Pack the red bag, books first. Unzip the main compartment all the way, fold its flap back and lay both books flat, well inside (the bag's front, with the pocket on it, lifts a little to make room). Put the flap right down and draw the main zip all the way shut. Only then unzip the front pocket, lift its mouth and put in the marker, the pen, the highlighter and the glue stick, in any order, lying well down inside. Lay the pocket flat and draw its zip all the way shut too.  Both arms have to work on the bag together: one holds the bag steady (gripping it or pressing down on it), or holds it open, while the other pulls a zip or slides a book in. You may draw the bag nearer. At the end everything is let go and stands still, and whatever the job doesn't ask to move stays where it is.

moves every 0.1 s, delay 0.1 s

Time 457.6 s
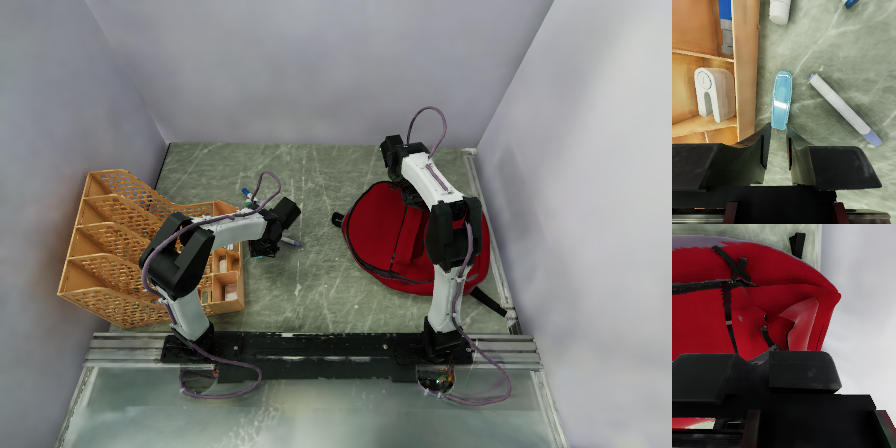C559 R573708396557580518582446480000 L446736369462585536591528530023

R504496509501507506500
R504497507501507505500
R503497505501505503500
R503497503500503501500
R502498501
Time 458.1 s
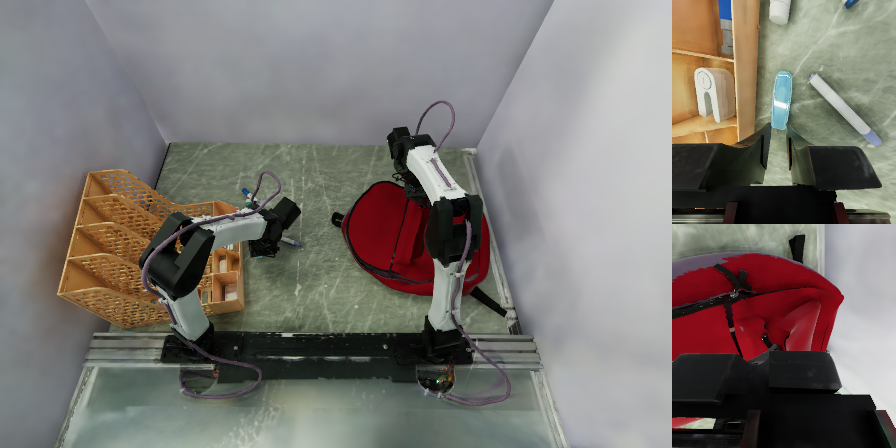C559 R573708398554583516583451475000 L446736369462585536591528530023

R502497502
R502498502
R502498502
R502498502
R502498501
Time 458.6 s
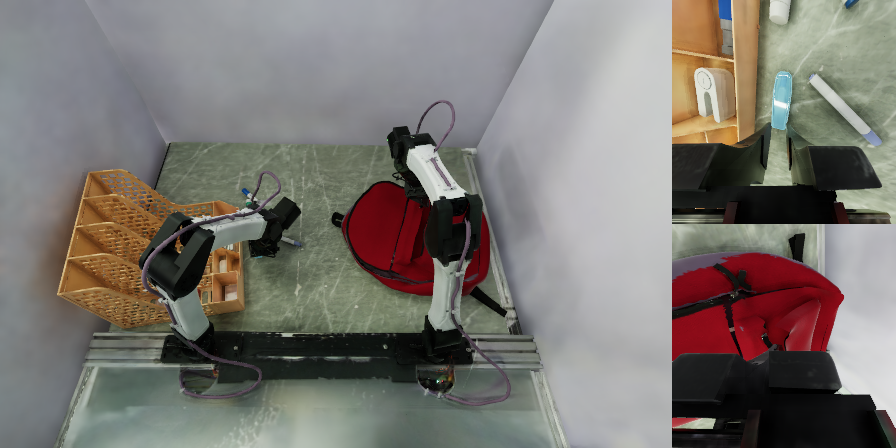C559 R573707398554583515583451474000 L446736369462585536591528530023

R502498501
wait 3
L503488500
L506476501
L511455502
L516437504
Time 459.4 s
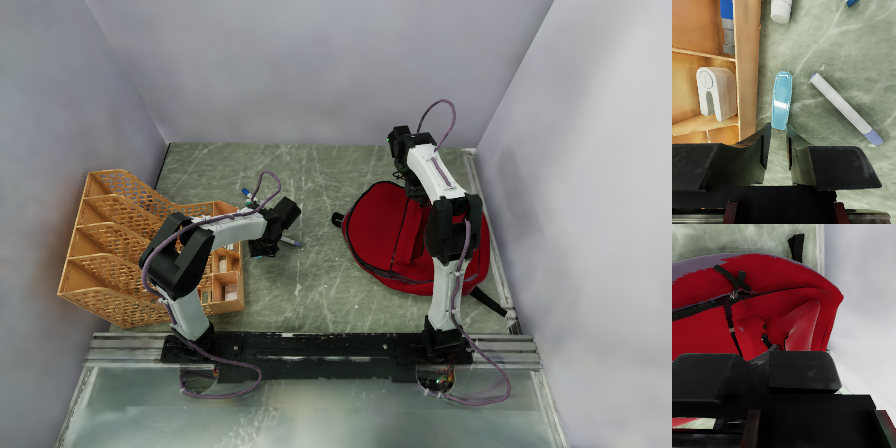C559 R573707398554583515583451474000 L447732370462586535591528531023

L522429504502504499490
L524429499501507500490
L524441495502520501490
L524449495504531500490
L526458497505541500490
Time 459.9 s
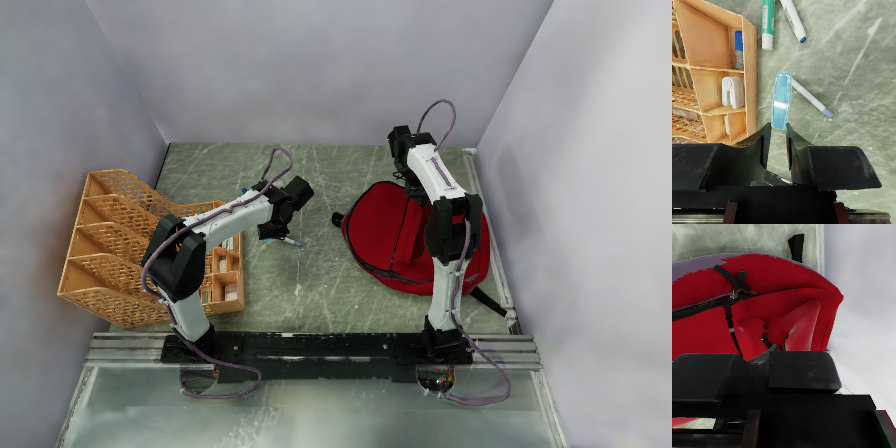C559 R573707398554583515583451474000 L457715373468585542595526519023

L531459501507547498490
L537462506509550497490
L541464508510552497490
L544465509510553496490
L546463510511554495490
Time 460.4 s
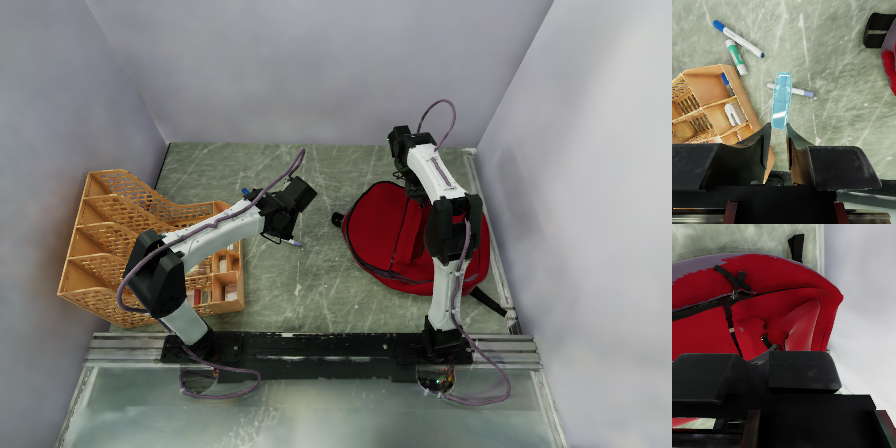C559 R573707398554583515583451474000 L468707373499583556589526463023

L548461509511554494490
L549460508512555493490
L550460507512555493490
L551458506513556492490
L551459508514555491490
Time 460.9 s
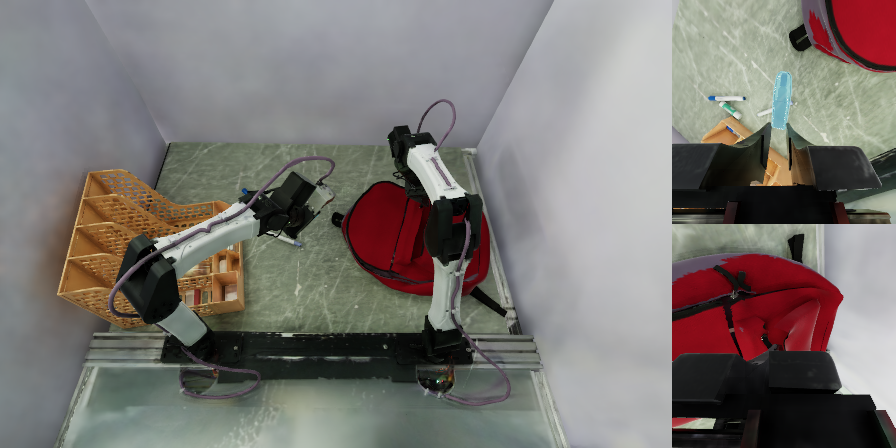C559 R573707398554583515583451474000 L480704375531581550558525422023

L551458512515555490490
L548464513522552490490
L544472512528550492490
L541478509532548492490
L538480508535547492490
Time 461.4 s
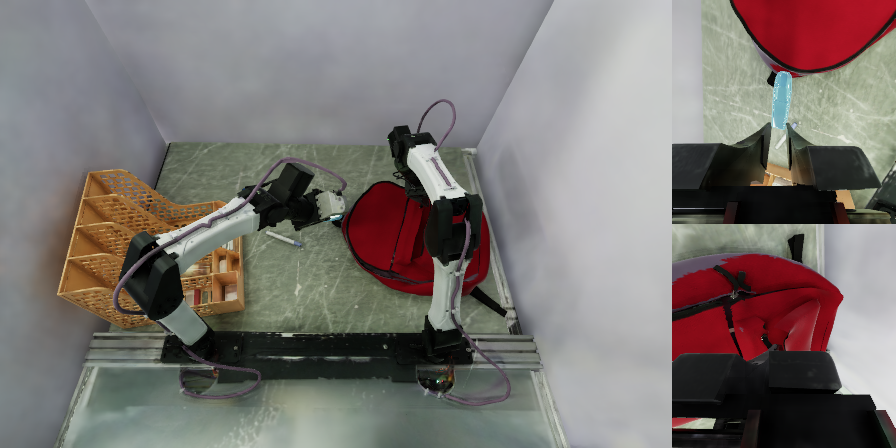C559 R573707398554583515583451474000 L493701378559572536509538408023

L538478511537546490490
L538477512538546489490
L539479512538546489490
L539482510538546490490
L539483507538546491490
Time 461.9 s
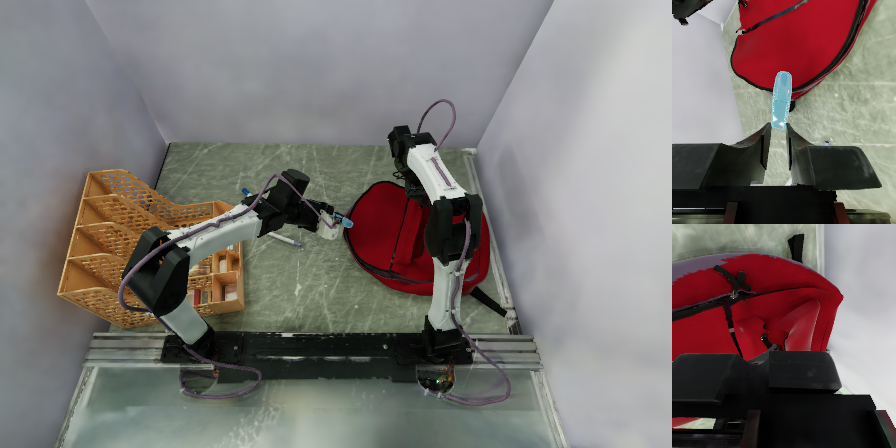C559 R573707398554583515583451474000 L503704383579558522468569435023

L538483504538547491490
L546485504530536491490
L556485506522526490490
L565482509516516490490
L571481507512511490490
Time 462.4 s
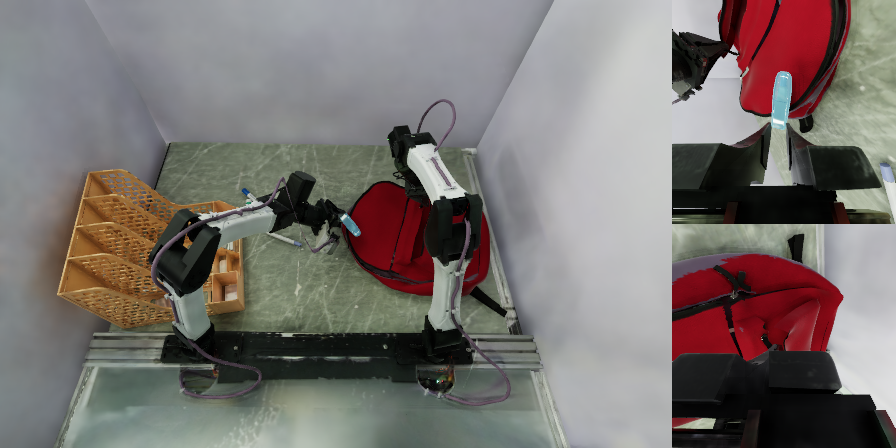C559 R574707398554583515583450474000 L517712387585553508453581464023

L555476502509508491490
L534477501506505492490
R494502500 L515481500503502495490
R494502500 L508481501502501496490
R494502500 L507480501502501496490
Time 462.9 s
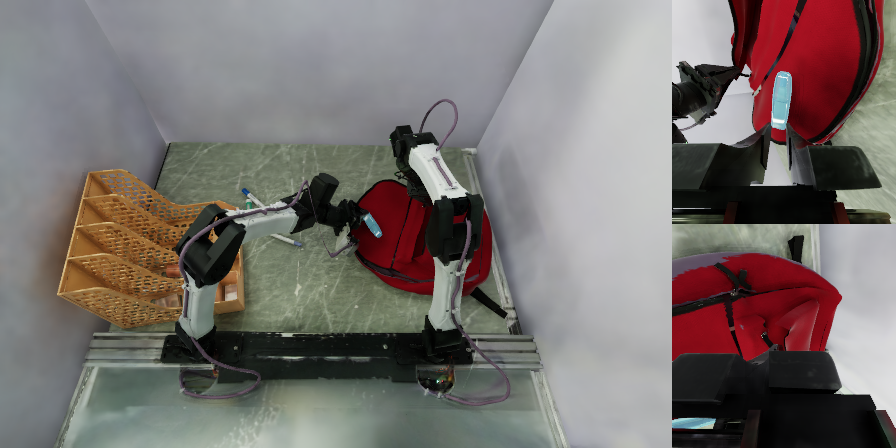C559 R575707398555582515582449473000 L527711387587549506454584471023

R496502500 L507480501502501496490
R496502500 L507480501502501496490
R496501500 L506482501502501496490
R496501500 L504487499501501497490
R497501500 L503491497
R497501500 L502493497
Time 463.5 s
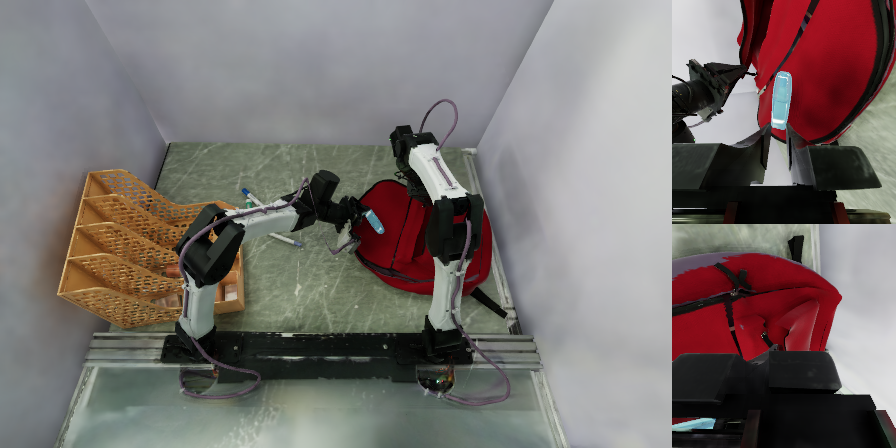C559 R575707398555582515582449473000 L528708388588547507456585471023

R497501500 L502493498
R497501500 L501493499
R497501500 L501493498
R498501500 L501493499
L501494499
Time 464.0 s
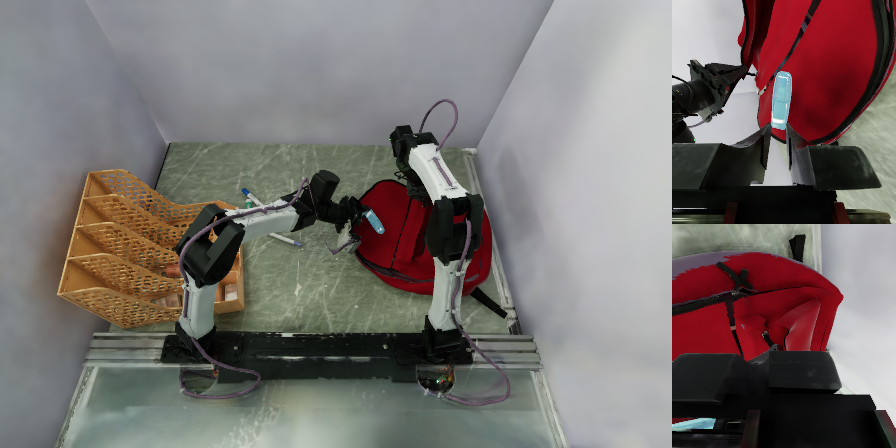C559 R575707398555582515582450473000 L528708388588547506457585471023

L500494499
L500495500
L500496500
hold
hold
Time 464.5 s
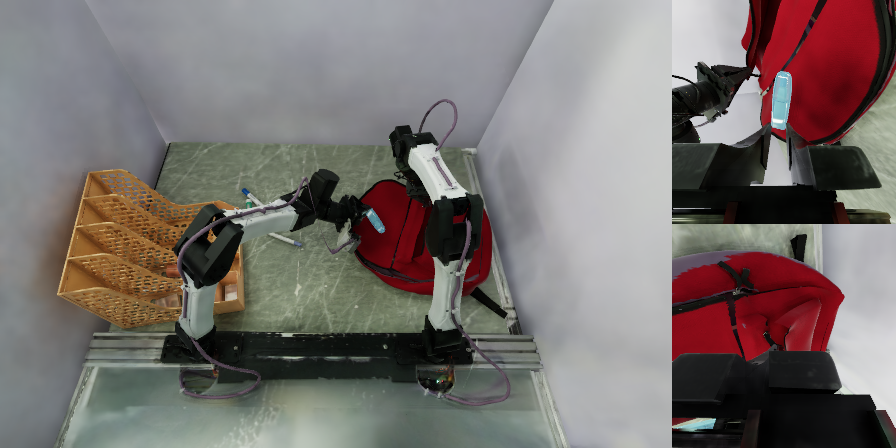C559 R574707398554583515583450473000 L529706387589546506457586472023

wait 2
L512505496
L525509492
L536513489500500502490
L541522489500499503490
L538535494498496506490
L534543497497494507490
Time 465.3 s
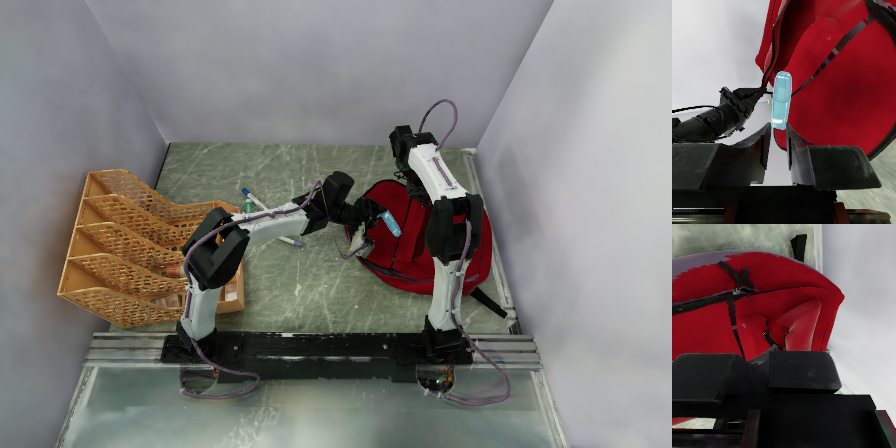C559 R574707398554583515583450473000 L544703380590543502459588477023

L534542500497494507490
L535537502498494506490
L533534503498494505490
L531535502498494505490
L527537502497494506490
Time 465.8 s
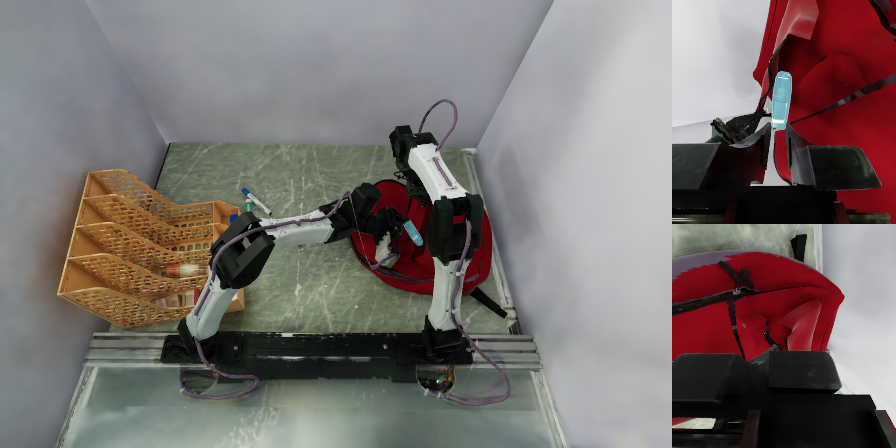C559 R574707398554583515583450473000 L557707378590543503459588476023

L528535499498495506490
L525534498498495506490
L523531499498496505490
L515527501498496504490
L513525502498496504490
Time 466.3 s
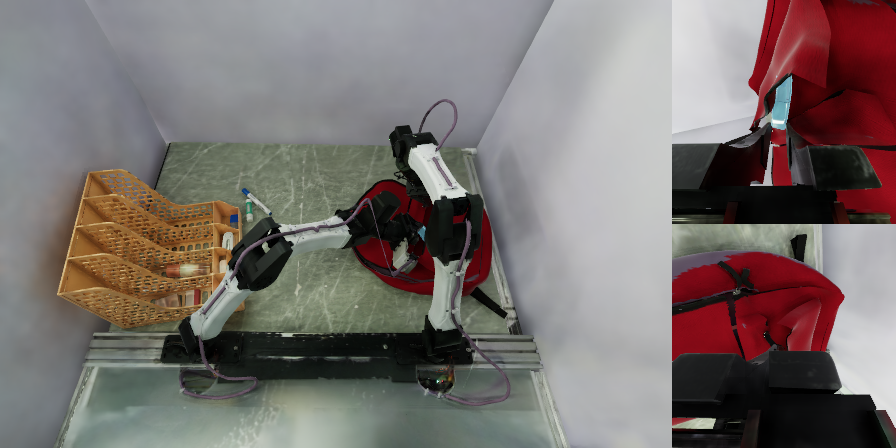C559 R574707398554583515583450473000 L568712376589545504457587474023

L512523502499496504490
L513522502499496503490
L511522501500497503490
L510521499500498503490
L511522498500498503490
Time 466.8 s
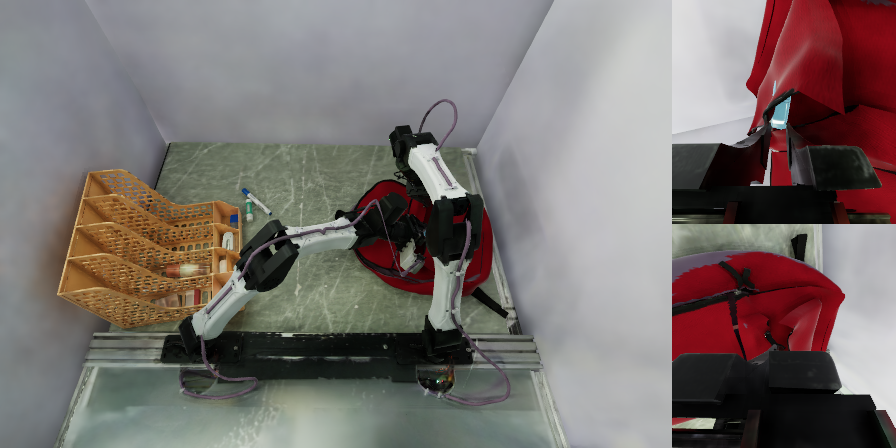C559 R574707398554583515583450473000 L571713377589546506457586473023

L513522497500498503490
L513523497
L513524496500499503490
L509524496500499503490
L506524497499499503490
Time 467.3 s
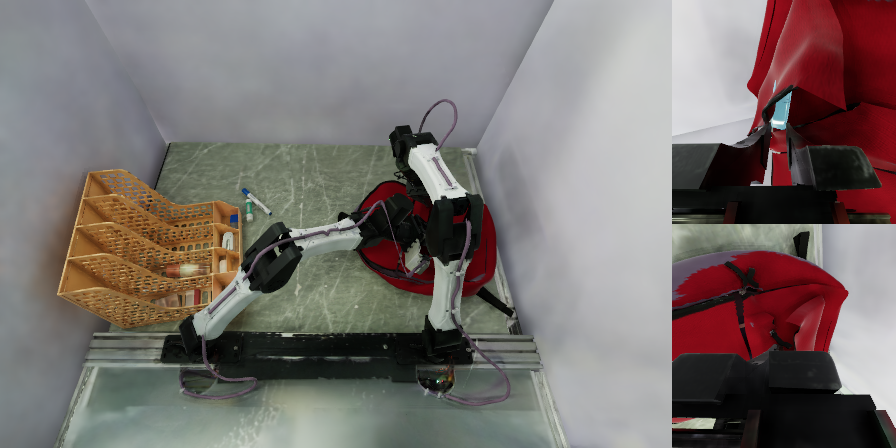C559 R574707398554583515583450473000 L574712376589545506458587473023

L504524497499499503490
L504524497499499503490
L504524497499499503490
L504524497499499503490
L503523497500499503490
L502517498
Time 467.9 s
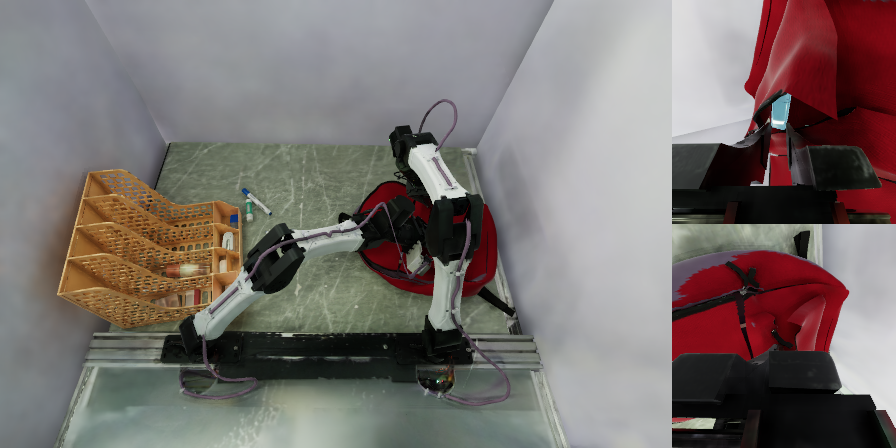C559 R574707398554583515583450473000 L575717375588547506456586472023

L500507502
L499501503
L498502503
L498502503
L499502502
L499502502
L499502502
L499502502
L499502501
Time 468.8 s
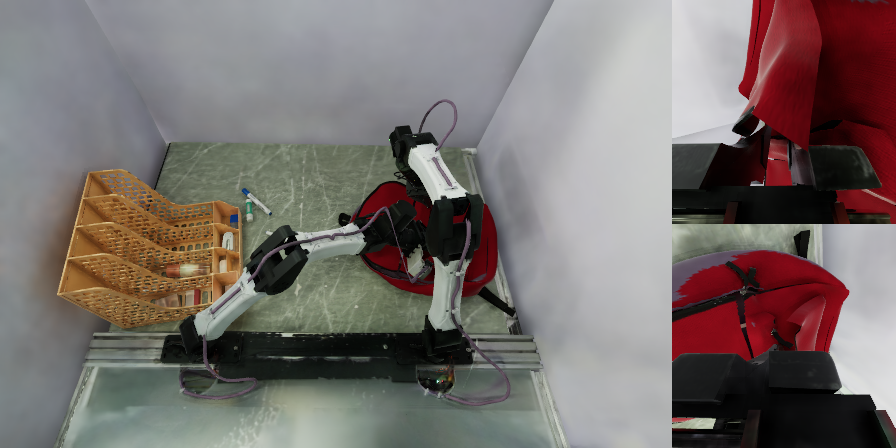C559 R574707398554583515583450473000 L575718375588547507456586473023

L499501501
L498502501
L498502501
L499502500
L499502499
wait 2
L499502500
R502501497499502505500
R504502494498505509500
R510503492498505509500
R515501491498504508500
R520499494499503506500
R520494498501502504500
R515488508503501504500 L499502499499500501514
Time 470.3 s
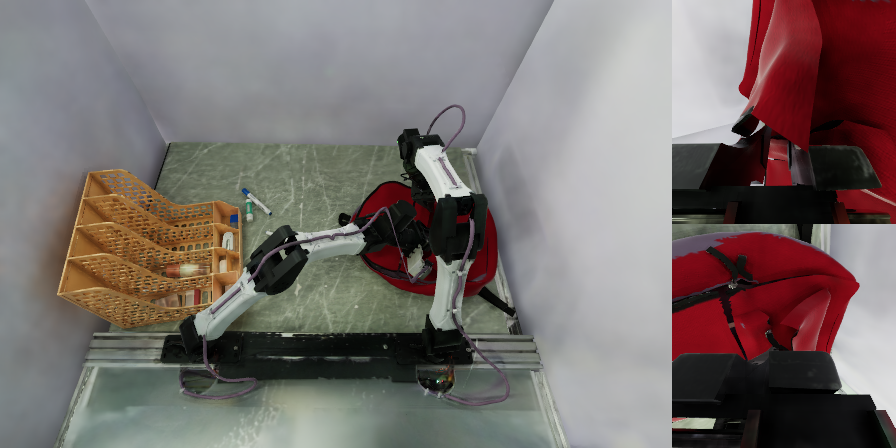C559 R579710395550586507584453473000 L575718375588547507456586473023

R511485515505500503500 L499503499499500501507
R508485515505500502500 L499503499499500501506
R507487514505501502500 L499504499
R507493508 L499504499
R507496505 L499504499
